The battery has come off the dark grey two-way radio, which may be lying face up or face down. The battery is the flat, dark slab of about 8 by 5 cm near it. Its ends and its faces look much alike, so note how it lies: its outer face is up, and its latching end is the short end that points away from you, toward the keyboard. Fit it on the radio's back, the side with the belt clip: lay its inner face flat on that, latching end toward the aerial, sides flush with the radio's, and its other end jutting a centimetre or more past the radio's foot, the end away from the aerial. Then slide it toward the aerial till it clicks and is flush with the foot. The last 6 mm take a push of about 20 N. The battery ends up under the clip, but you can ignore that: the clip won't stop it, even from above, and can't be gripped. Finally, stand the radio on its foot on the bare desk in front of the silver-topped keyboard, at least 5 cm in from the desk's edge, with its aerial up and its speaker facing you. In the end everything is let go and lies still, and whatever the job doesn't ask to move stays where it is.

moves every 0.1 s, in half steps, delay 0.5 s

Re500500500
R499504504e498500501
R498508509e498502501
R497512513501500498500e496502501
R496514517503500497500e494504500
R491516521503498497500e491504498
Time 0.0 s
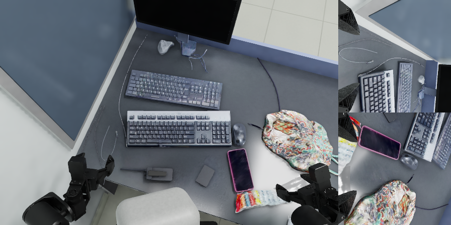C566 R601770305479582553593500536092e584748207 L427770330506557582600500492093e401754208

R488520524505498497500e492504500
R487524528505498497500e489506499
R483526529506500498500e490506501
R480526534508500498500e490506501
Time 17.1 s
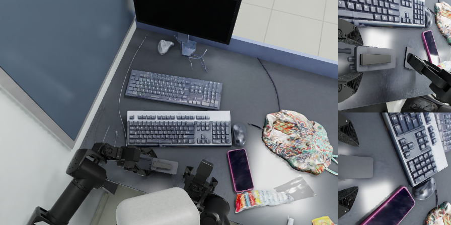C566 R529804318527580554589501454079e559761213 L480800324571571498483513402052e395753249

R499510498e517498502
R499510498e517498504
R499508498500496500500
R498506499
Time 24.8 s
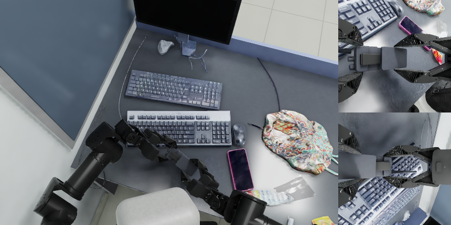C566 R510792322455557569559461570050e608732234 L498795334564576488441539430052e406748272

R497502503
R495498505
R493500506
R493500506
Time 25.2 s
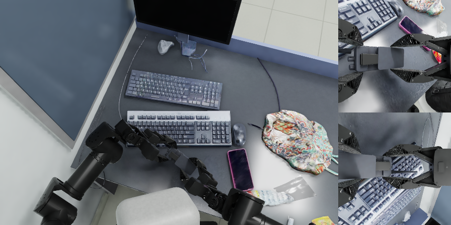C566 R509793324456557569559461570050e607734235 L498795334564576488441539430052e406748272

R495500503
R495500503
R495500503
R495500503
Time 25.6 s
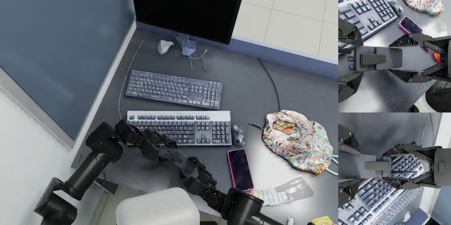C566 R509794325456557569559461570050e606735235 L498795334564576488441539430052e406748272

R497500505
R495500505
R495498505
R493496504
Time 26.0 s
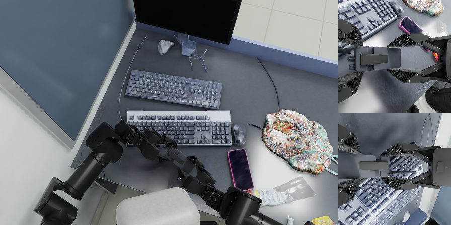C566 R507794325456557569559461570050e605737236 L498795334564576488441539430052e406748272

R491494506
R493494506
R495492505
R495492503
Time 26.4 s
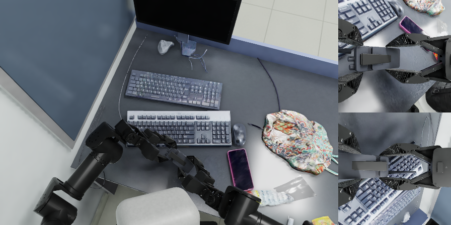C566 R507794326456557569559461570050e604738236 L498795334564576488441539429052e406748272

R495494503
R495492503
R495492503
R495494503
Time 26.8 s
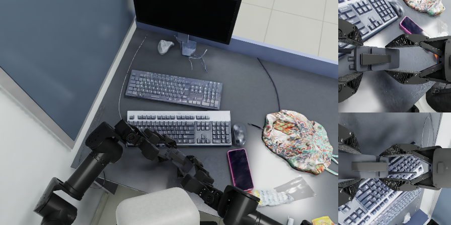C566 R507794326456558569559461571050e604738237 L498795335564576488441539429052e406748272

R495494503
R495490503503498503490 L505498495
R495486503 L510498491500504500490
R489484505503498503490 L513498488
R484480508503498505490 L517498485499504498490
R482476509506498507490 L517498485
R478472510506500507490 L518498483499506496490
R478472510506500507490 L520498482499506496490
R478472510506498507490 L518498483497504497490
R478470510506498507490 L520496482497504497490
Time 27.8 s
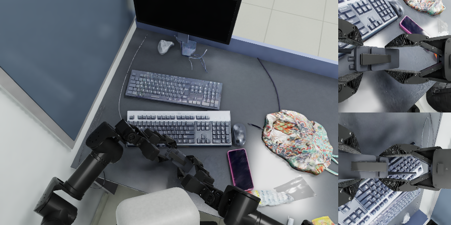C566 R507794326456558569559461571050e604738237 L498795335564576488441539430052e406748272

R476468510506498509490 L522496480499506496490
R480472509504498507490 L518496483499506496490
R483476506503498505490 L515496486
R487478507503498505490 L513496488499504498490
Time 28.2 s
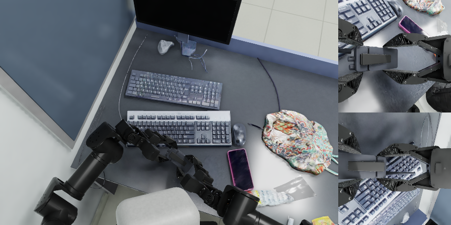C566 R506794327456557569559461571051e604738237 L498795334564576488440539430052e406748272

R489480505503500505490 L512496491
R491484504 L510496491
R491486504 L508498492499502498490
R493488504502500501490 L507498494
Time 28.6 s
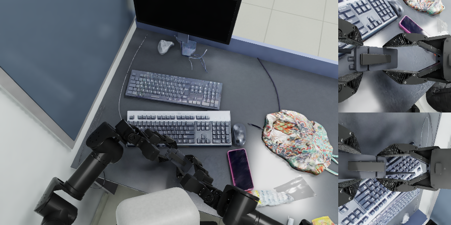C566 R506794327455557569559461571050e603739237 L498795334564576488440539430052e406748272

R495490503 L507498494
R497492503 L505498495
R497494503 L503498497500500500490
R499496502 L501500498
